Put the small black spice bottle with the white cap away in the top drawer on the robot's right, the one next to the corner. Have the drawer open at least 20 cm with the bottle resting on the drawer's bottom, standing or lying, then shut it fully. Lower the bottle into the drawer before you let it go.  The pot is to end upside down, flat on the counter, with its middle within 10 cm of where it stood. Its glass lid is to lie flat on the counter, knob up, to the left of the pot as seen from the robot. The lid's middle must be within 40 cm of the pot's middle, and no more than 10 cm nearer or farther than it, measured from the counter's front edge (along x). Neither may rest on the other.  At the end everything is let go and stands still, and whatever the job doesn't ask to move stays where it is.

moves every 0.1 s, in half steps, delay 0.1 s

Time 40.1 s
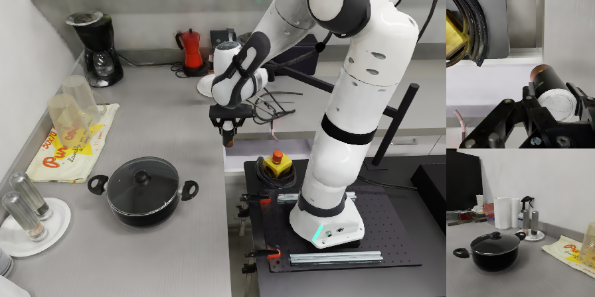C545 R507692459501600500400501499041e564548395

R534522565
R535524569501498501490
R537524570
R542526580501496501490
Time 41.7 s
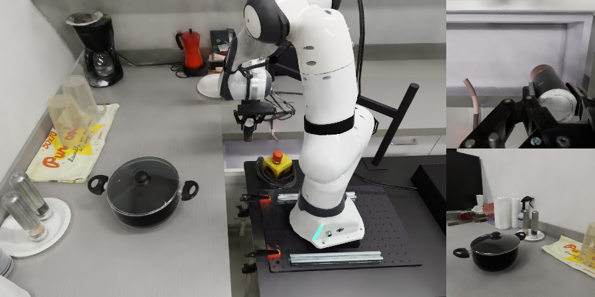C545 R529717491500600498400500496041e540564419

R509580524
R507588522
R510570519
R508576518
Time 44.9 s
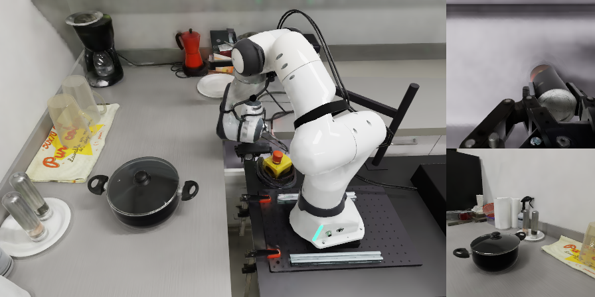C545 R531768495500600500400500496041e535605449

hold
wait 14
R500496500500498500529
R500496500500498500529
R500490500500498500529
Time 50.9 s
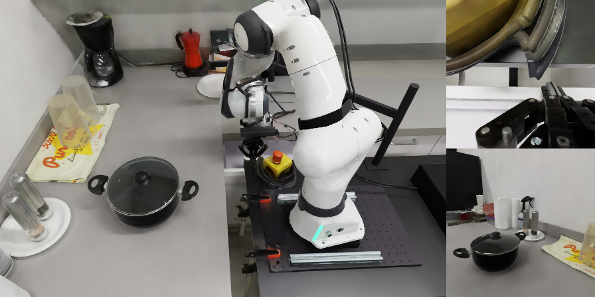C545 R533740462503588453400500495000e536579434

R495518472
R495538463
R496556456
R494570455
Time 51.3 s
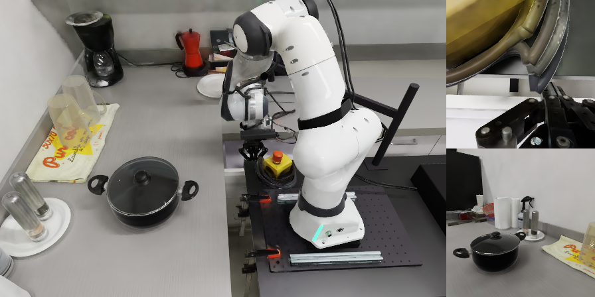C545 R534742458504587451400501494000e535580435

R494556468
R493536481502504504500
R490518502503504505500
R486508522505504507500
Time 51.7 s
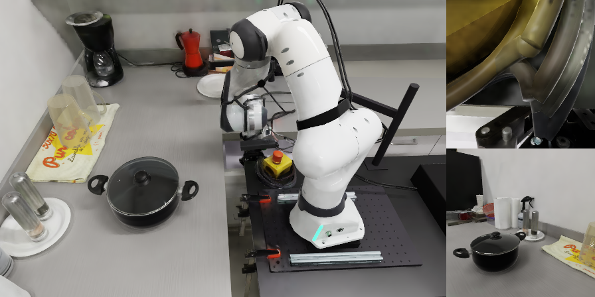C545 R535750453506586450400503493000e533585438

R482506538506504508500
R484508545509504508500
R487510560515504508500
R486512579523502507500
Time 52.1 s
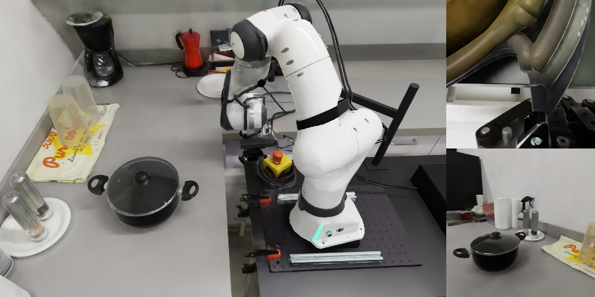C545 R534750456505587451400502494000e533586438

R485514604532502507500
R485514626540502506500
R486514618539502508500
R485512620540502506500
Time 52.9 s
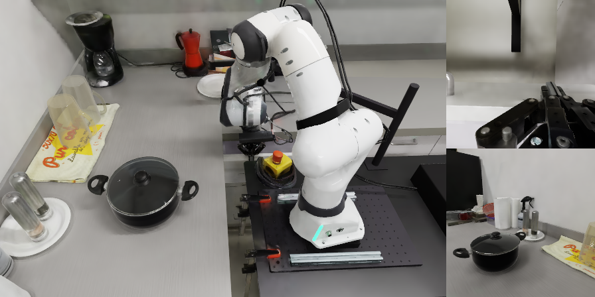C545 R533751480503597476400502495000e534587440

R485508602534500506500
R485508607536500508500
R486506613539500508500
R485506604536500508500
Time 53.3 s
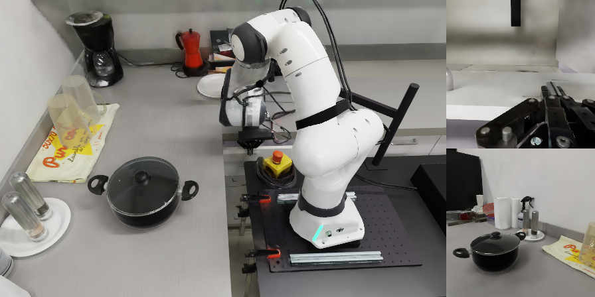C545 R532752493503600491400502495000e534590441

R488504580526500507500
R489504552517500505500
R500494503509500505500
R509486465504500504500
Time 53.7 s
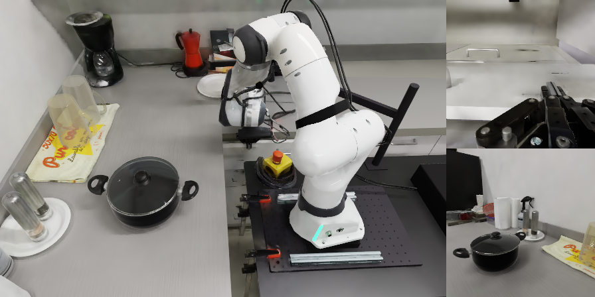C545 R532752502501600502400502496000e535592443

R516478442
R518474444
R530446433
R543422424
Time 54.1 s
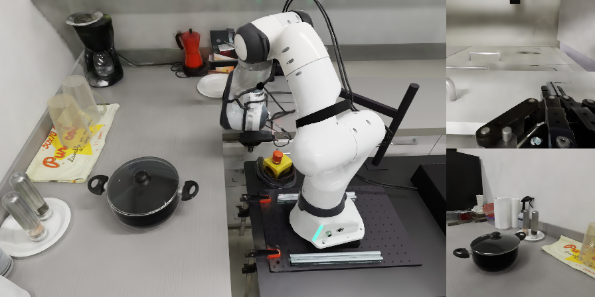C545 R534753497502600502400502496000e537591443

R537426437
R525438453
R512454471
R504470480
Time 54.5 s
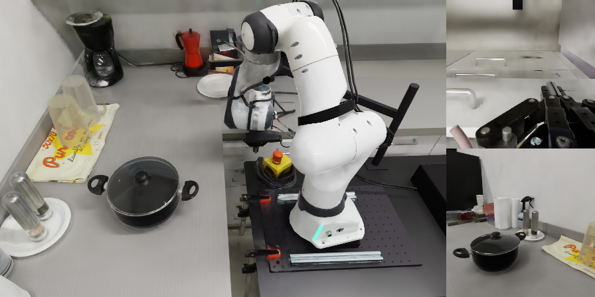C545 R539746491501600502400501497000e541583441

R500482484
R501490490
R501498499
hold
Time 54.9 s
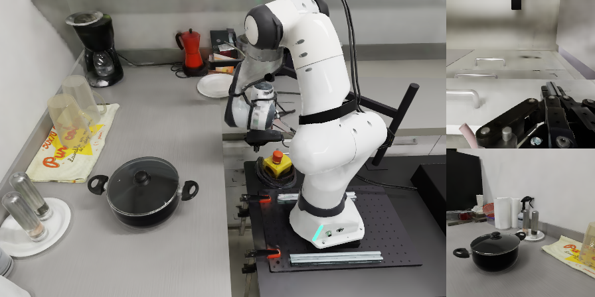C545 R539743488500600503400500496000e543580439

R502504504
R500504506
R499504504
R499504504
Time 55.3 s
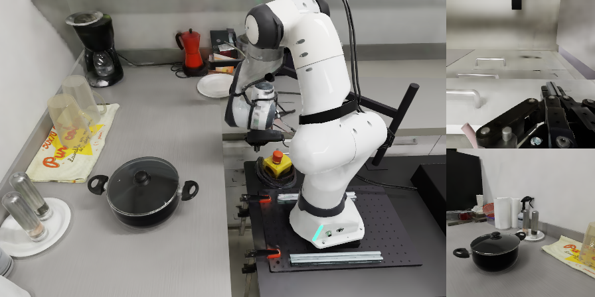C545 R539742488500600504400500496000e543580439

R497504503
R527506505
R558506506
R583508506503500500500
R599510502
R600510498
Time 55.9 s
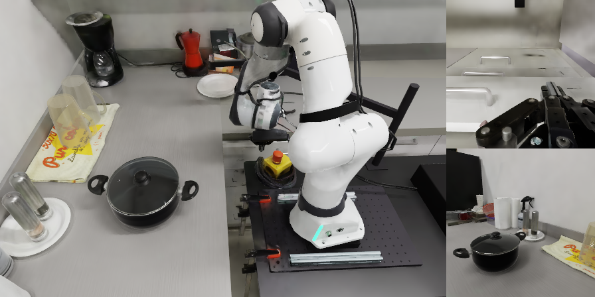C545 R546743490500600505400500496000e548580441

R593512497503498500500
R591514497
R588516497503496500500
R586518496503496500500
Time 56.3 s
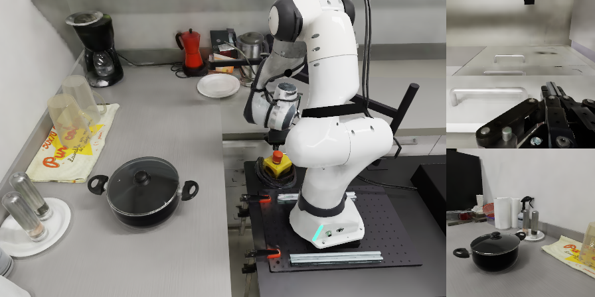C545 R562743490499600507400500497000e561580445

R585526498503496503500
R584532499503496503500
R575534500503496503500
R567550503
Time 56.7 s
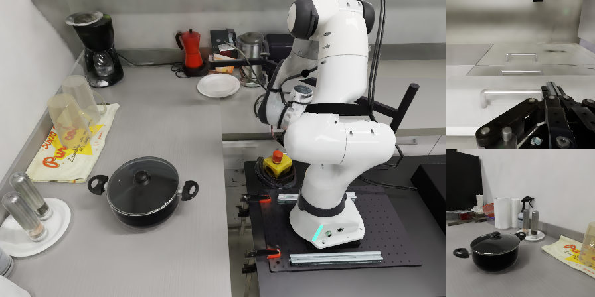C545 R576745490499600508400499497000e573582447

R557568508502496504500
R532560509
R518576513
R507590517499496504500
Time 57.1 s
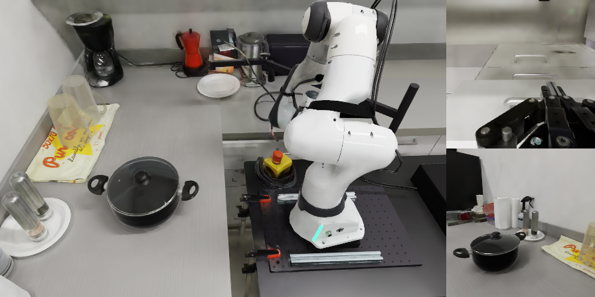C545 R586751490498600509400498497000e584587449

R500580516
R498560514
R499540510
R497522524504496501500
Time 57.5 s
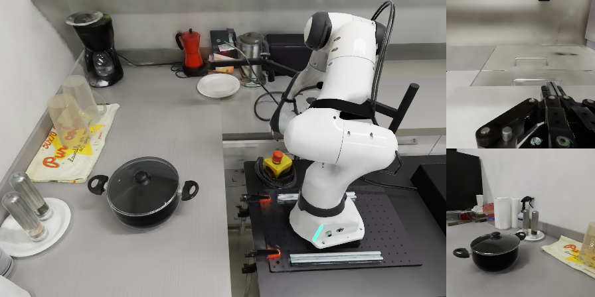C545 R586760491496600508400497497000e587595453

R495514539507496501500
R496510550510498501500
R495512554511498502500
R495514554511498502500
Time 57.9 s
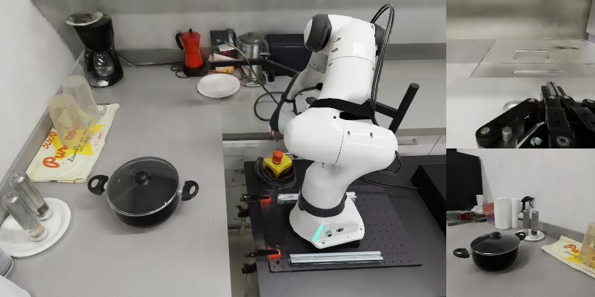C545 R586760496496599512400497496000e587597453

R495514563513498501500
R496512574516498500500
R495510581517500502500
R495510584518500500500
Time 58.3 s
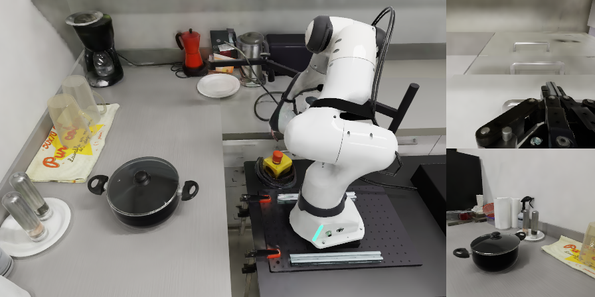C545 R586760501496599515400497495000e589599454

R494508585517500502500
R494508567514500502500
R496508550510500501500
R496506544510500501500
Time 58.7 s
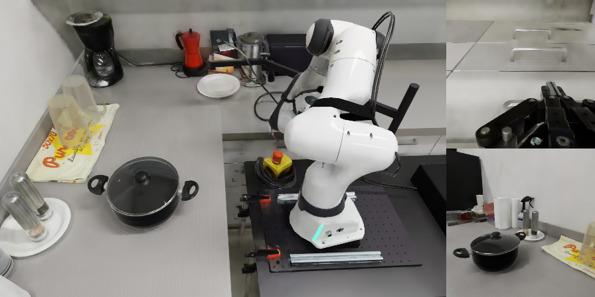C545 R586761507495598520400496494000e590601455

R496504544510500501500
R494490516504502498500
R493478486500502497500
R492466461494502495500
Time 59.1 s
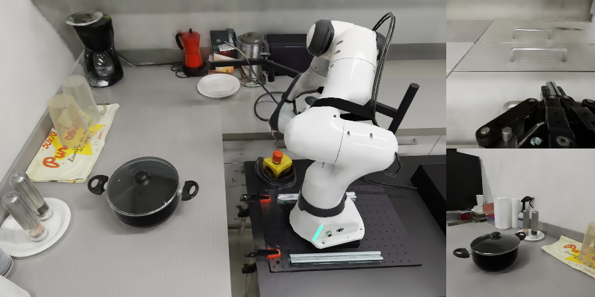C545 R586761507495598520400496495000e590601454

R486452434488500495500
R482442409483500493500
R484442398480500493500
R462430395476502494500
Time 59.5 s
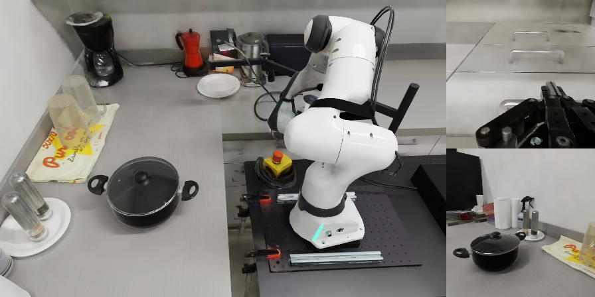C545 R584757503497598519400498494000e586596453

R444418397474504496500
R419402410476504497500
R402392421479504497500
R402382430479504497540
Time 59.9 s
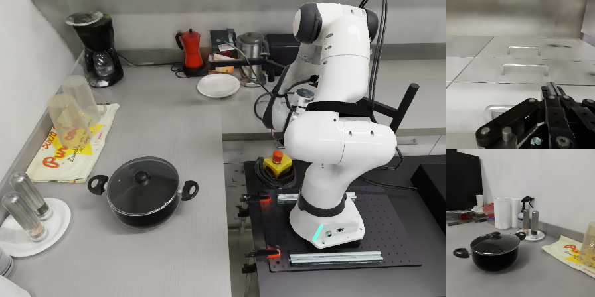C545 R575748495498599511400499493000e575585449

R411376435481504497540
R437364444483506498540
R457354452486508498540
R475346459487508499540
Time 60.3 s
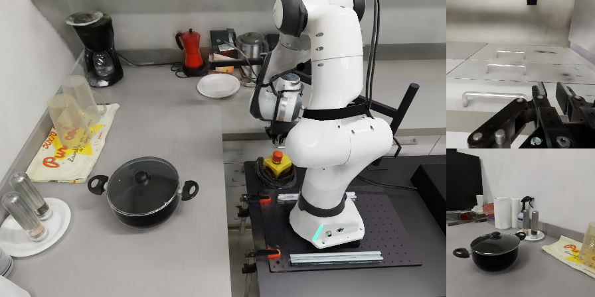C545 R561732492500600505400500492025e560571436

R483342461489506501540
R486342461489506501540
R486342458490506502540
R490390457492506501532
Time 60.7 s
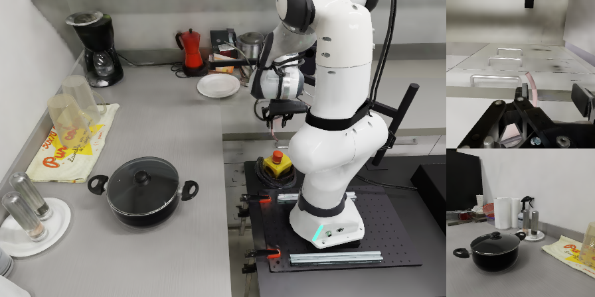C545 R557709493500600503400500493061e559558419

R496436454492504501523
R500478452492504501514
R504502456491504498505
R505508461491504498500
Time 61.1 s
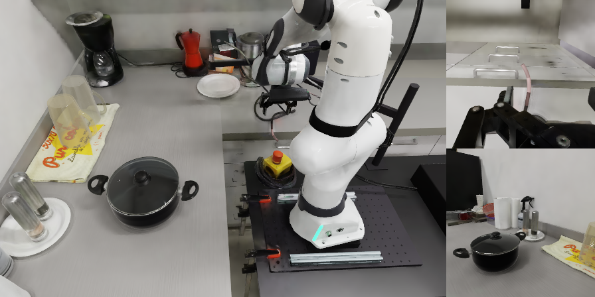C545 R556697492498600504400499494088e564552408

R504506466491504498500
R503502473494502498500
R502498483
R499494492
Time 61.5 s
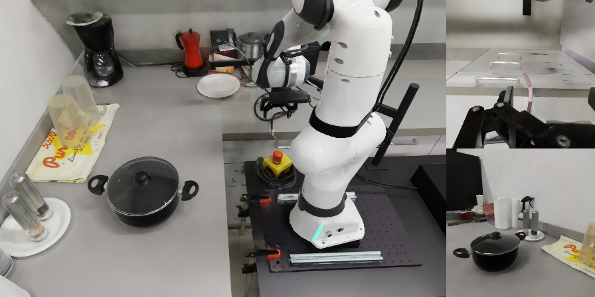C545 R556699489500600500400500495088e564552408

R500494497
R500496500
hold
hold
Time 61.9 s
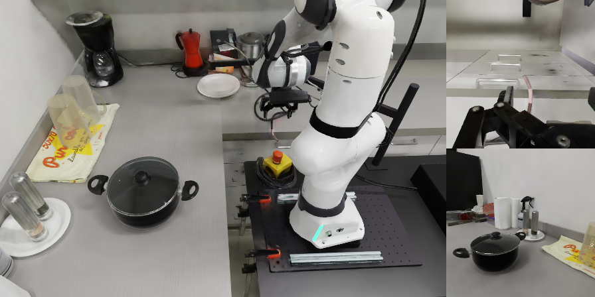C545 R556698488500600500400500495088e565551406

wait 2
R480500501500494500500e495502503
R423492499500480500500e483502498
R339482489499456501500e467502492
R247468466499434501500e451502483
R293472472499446501500e458502487
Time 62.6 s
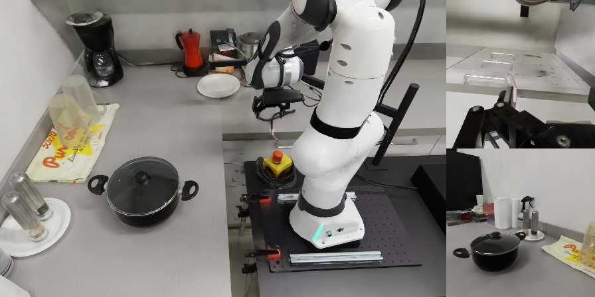C545 R544697486500600500401500483088e562551405

R254464440497434500500e452502482
R224454392499420499500e447502472
R286464413499436499500e458502479
R255456358500424500500e454502467
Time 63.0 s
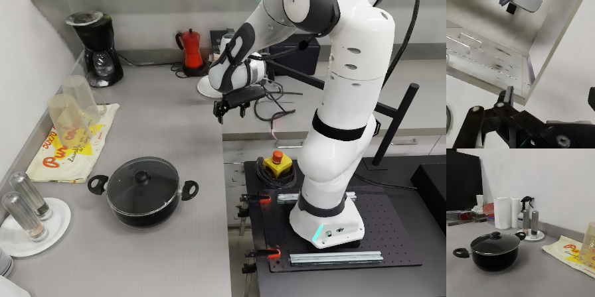C545 R504691474499600499414499450088e556551401

R253450311501416499500e455502460
R317460351500434500500e466502470
R318456313500432500500e467502462
R345456304501432499500e471502464
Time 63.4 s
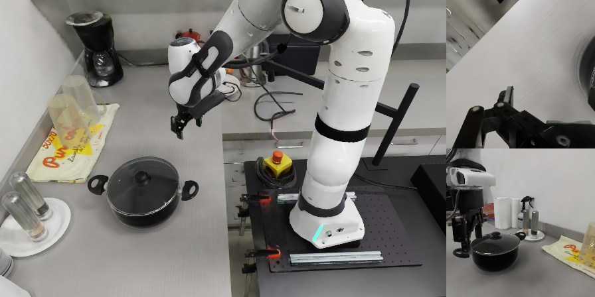C545 R470684447499600499439499421088e550550394

R363456302501434499500e474502463
R398466338500448500500e478502473
R443482410499470499500e485504487
R477494474500486497500
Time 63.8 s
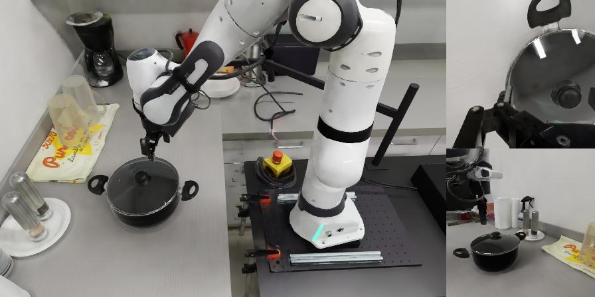C545 R450678418499600500465500406088e548550389

R491502508
R492504512
R491504508
R490504505
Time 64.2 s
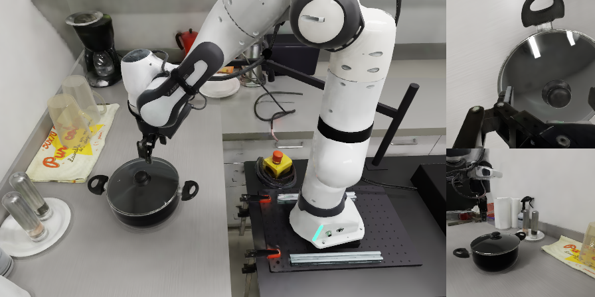C545 R450677416500600501468501405088e547550388

R490506502
R492506501
R493508499
R494506498
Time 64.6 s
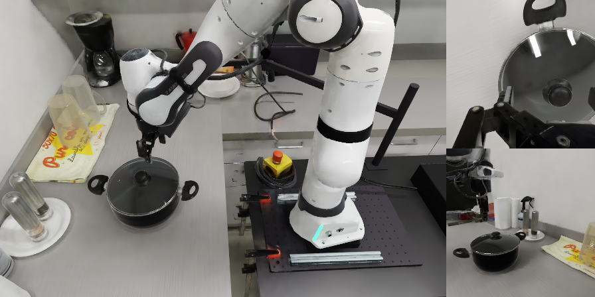C545 R449677417500600500469501405088e547551388

R497504497
hold
hold
hold
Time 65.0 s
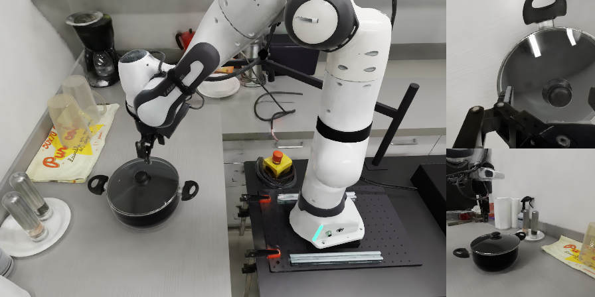C545 R448678417501600500469501405088e546551389

hold
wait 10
R480518493
R459538485
R446552482
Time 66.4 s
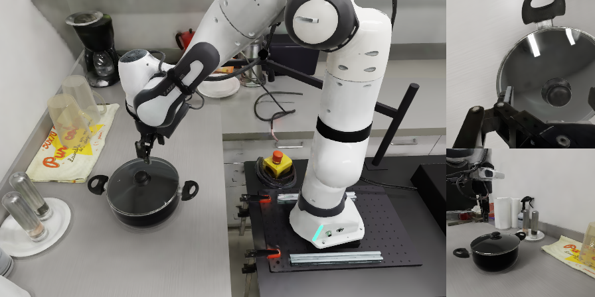C545 R448678416501600500469500405088e545551389

R431572482
R427582483
R430582483
R444564488
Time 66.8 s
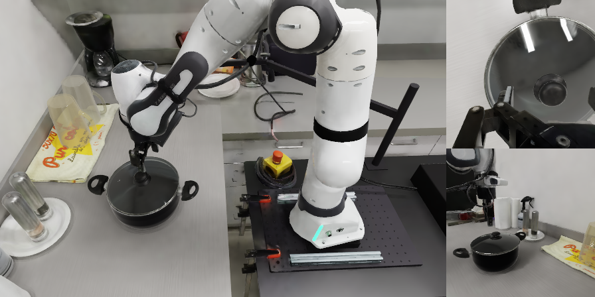C545 R442685414501600499471500404088e538554390

R456558493
R466550496
R470548498503504503500
R473546497
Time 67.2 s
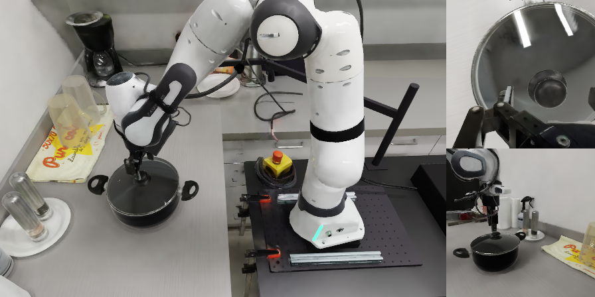C545 R438692413501600499471499404088e531558392

R476542497
R477538496
R477534496
R480534496
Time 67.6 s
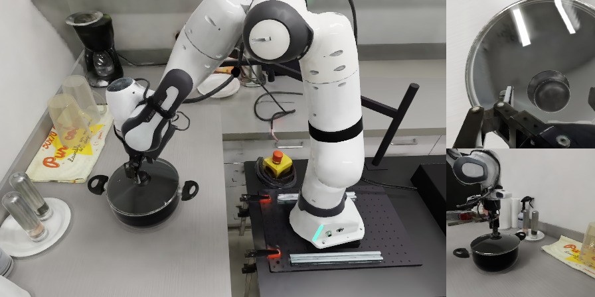C545 R437696412501600499471499404088e528560392

R480534496
R481530497
R481524497
R483518498
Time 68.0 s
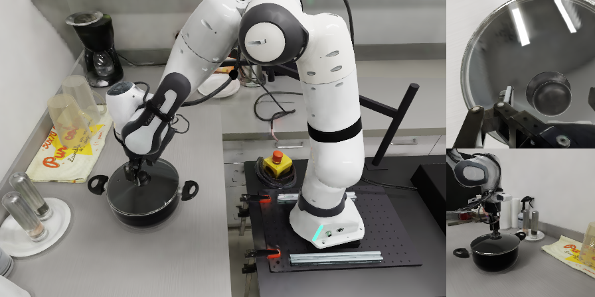C545 R436699412501600498471499404088e526561393

R483516498
R486514498
R486516498
R487514499
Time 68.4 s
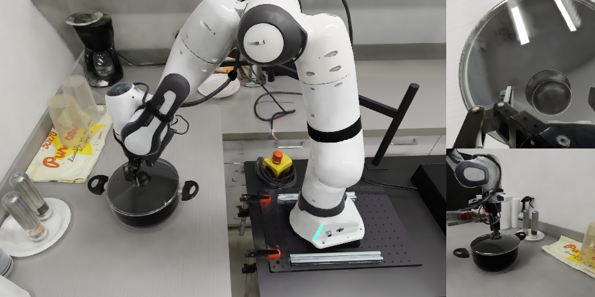C545 R435699412501600499470499404088e525562393

R492512503
R496506507
R499502507
R500498506
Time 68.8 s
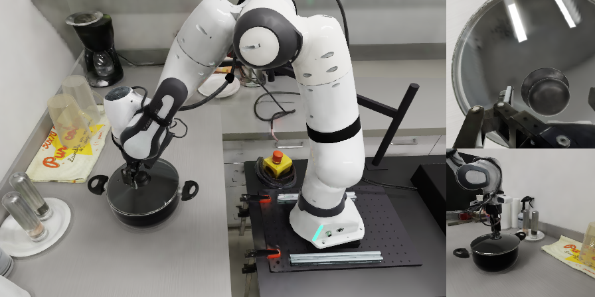C545 R434701411500600499469499405088e524563393

R503496503
R503496500
R503498500
R504498498
R504498498
R503498500
R503498500
R503498500
R503498500
R503498500
R503498500
R503498500
R503498500
R503498500
R504498498
R504498498500500500460
